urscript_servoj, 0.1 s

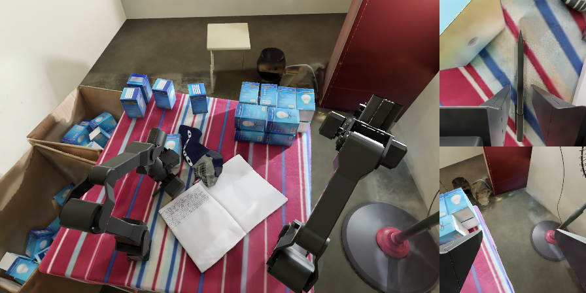R joints -35 56 70 -55 1 1, 225 -393 292, 62 -45 -64, -59 -81 -1, 86. L joints -10 81 40 -40 5 31, 231 174 17, 13 -11 -99, -67 -75 -1, 23. Camera -195 -42 857, 57 3 -82, 1 -100 -3
servoj([-0.6139, 0.9703, 1.2294, -0.9542, 0.0121, 0.0154]) # right
rq_move(0) # right
servoj([-0.1818, 1.4097, 0.6957, -0.7049, 0.0837, 0.5402]) # left
rq_move(186) # left

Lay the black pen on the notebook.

servoj([-0.1817, 1.4178, 0.6878, -0.6908, 0.0837, 0.5394]) # left
rq_move(184) # left
